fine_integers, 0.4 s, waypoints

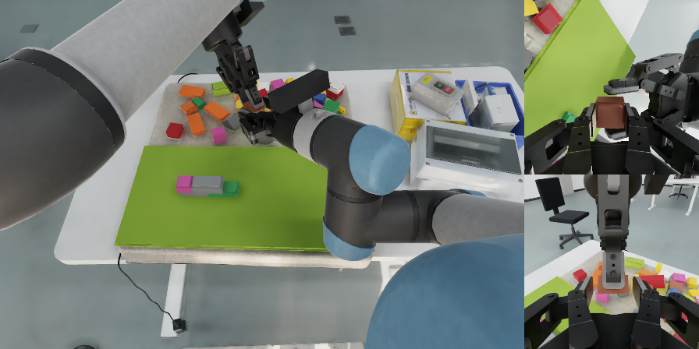R 538 15 186, 74 55 -39, 59 -81 -3, 46. L 556 28 193, -58 -40 -71, -56 -43 71, 30. Camera 86 -6 625, 57 2 -82, 0 -100 -3
53800,1532,18569,-22436,-7083,-14718,4573,55631,2774,19290,21519,-10857,-4801,2983

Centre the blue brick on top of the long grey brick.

52122,-1455,19315,-23509,-5980,-13939,4558,55424,4218,19325,21870,-12601,-4220,8
